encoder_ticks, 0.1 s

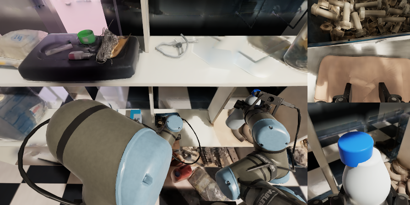R joints -67 -64 -152 -10 49 35, 436 -434 349, 73 -42 -53, -50 -87 0, 57. L joints -120 -121 -123 -19 95 -30, 395 -80 31, 17 0 -99, 0 -100 0, 42. Camera 58 3 868, 60 1 -80, 1 -100 0
1282,1316,321,1929,2606,2447,57,677,667,648,1833,3129,1705,42

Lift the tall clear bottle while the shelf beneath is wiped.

1282,1316,321,1929,2606,2447,17,812,722,514,1923,3113,1839,1
